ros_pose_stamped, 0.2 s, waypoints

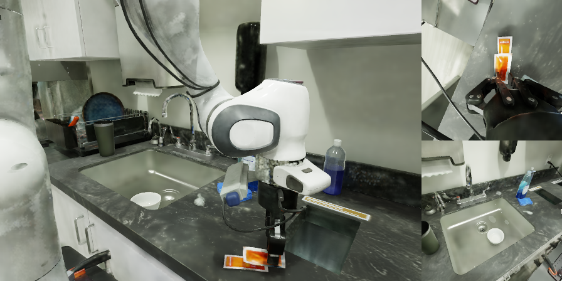R 318 -314 37, -2 0 -100, 91 40 -2, 29. Camera -107 -454 405, 79 54 -28, 56 -83 -1
pose: {position: {x: 0.3182, y: -0.3143, z: 0.0373}, orientation: {x: -0.545, y: -0.838, z: 0.006, w: 0.007}}
gripper: {position: 0.0288}

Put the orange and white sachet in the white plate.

pose: {position: {x: 0.3401, y: -0.2336, z: 0.0545}, orientation: {x: -0.509, y: -0.861, z: -0.001, w: 0.001}}
gripper: {position: 0.0004}
